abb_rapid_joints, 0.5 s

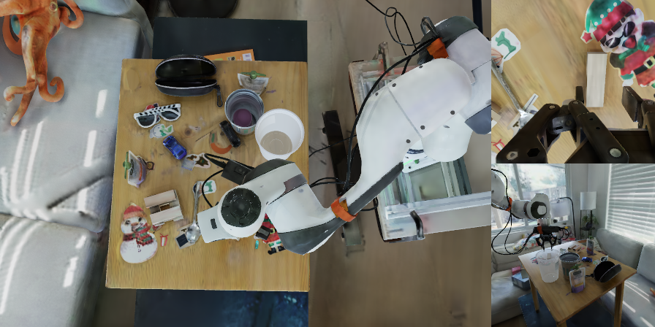R joints -11 1 32 -115 -1 117 -32, 520 201 62, 0 0 -100, -81 59 0, 47. Camera 528 294 1235, -3 -20 -98, -99 14 0
MoveAbsJ [-10.8,1.4,32.3,-115.4,-1.2,116.7,-31.6], vmax, fine, tool0;
g_MoveTo 47.4;

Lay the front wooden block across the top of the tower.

MoveAbsJ [-10.7,3.7,32.3,-118.2,-2.5,121.4,-30.7], vmax, fine, tool0;
g_MoveTo 47.7;
